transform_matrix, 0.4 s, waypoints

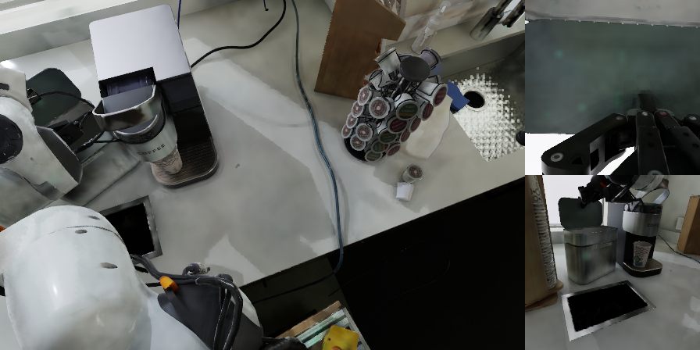R 814 261 310, 75 24 -61, -31 95 0, 0. Camera 226 -51 860, 32 -17 -93, -47 -88 0
matrix: -0.583 -0.305 0.753 0.814 -0.186 0.952 0.242 0.261 -0.791 0.000 -0.612 0.310; gripper: 0.000

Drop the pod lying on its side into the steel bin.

matrix: -0.700 -0.306 0.645 0.749 -0.227 0.952 0.206 0.243 -0.677 -0.002 -0.736 0.313; gripper: 0.040
